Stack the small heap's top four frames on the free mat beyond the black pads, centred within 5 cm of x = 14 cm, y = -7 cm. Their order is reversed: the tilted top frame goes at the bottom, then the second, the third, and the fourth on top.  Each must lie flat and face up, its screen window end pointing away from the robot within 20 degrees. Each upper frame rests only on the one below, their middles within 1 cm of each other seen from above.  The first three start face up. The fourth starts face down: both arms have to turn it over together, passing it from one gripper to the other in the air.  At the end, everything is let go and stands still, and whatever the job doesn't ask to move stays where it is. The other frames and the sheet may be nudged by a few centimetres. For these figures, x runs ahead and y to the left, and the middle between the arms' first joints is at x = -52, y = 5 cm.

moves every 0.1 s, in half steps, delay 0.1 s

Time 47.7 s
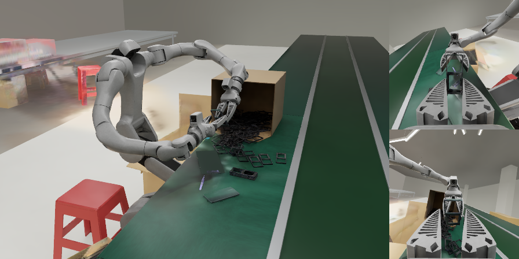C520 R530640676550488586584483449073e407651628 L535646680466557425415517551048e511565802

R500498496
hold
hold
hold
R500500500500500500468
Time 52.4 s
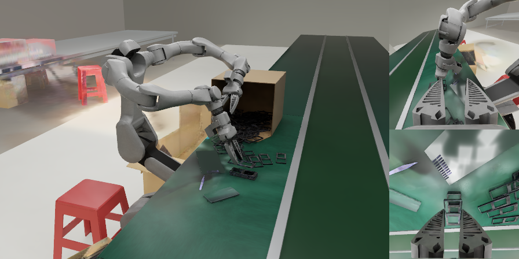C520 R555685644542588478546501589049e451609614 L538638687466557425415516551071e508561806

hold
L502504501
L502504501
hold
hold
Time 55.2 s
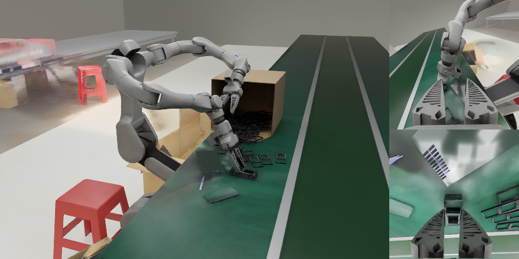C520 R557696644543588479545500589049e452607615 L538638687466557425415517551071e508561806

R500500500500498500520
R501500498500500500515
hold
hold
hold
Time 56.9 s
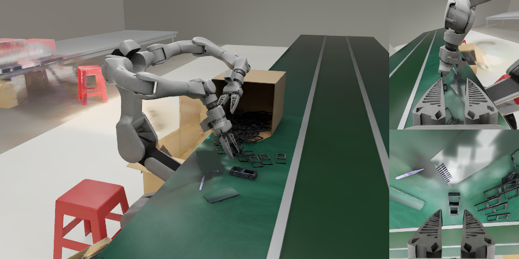C520 R548679646542588479545500589067e449596609 L538638687466557425415517551071e508561806

R505492503
R501496503
hold
hold
hold
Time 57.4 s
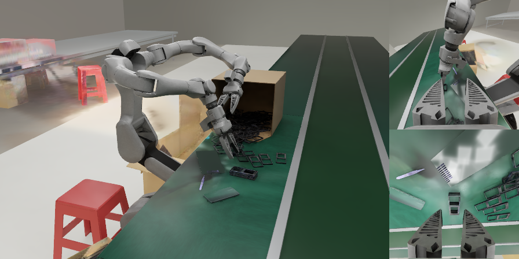C520 R549678647543588479545500589067e449594609 L538638687466557425415517551071e508561806

hold
hold
hold
hold
hold
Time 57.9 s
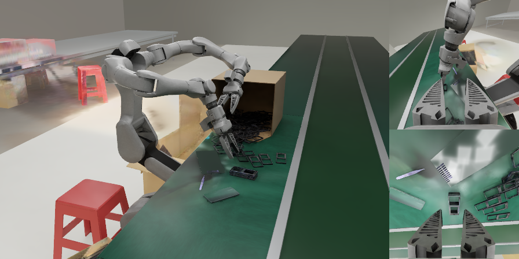C520 R549678647543588479545499589067e449594609 L538638687466557425415517551071e508561806

hold
hold
hold
hold
hold
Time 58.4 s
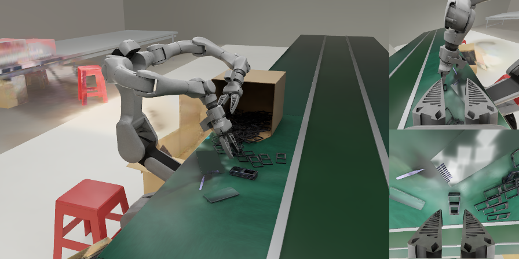C520 R549678647543588479545499589067e449594609 L538638687466557425415517551071e508561806

done
